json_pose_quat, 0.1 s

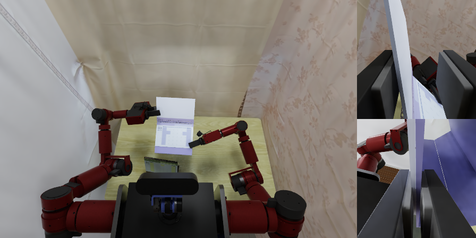R 347 -87 289, -31 94 -16, 39 -3 -92, 4. L 484 80 399, -4 -98 20, -91 12 40, 27. Camera -97 -36 1229, 54 1 -84, 0 -100 -1
{"right": {"position": [0.347, -0.087, 0.289], "rotation": [0.647, -0.718, -0.255, -0.015], "gripper": 0.004}, "left": {"position": [0.484, 0.080, 0.399], "rotation": [0.659, 0.523, -0.354, 0.409], "gripper": 0.027}}

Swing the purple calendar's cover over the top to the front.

{"right": {"rotation": [0.648, -0.718, -0.255, -0.015], "gripper": 0.000}, "left": {"position": [0.471, 0.081, 0.400], "rotation": [0.642, 0.486, -0.397, 0.440], "gripper": 0.038}}
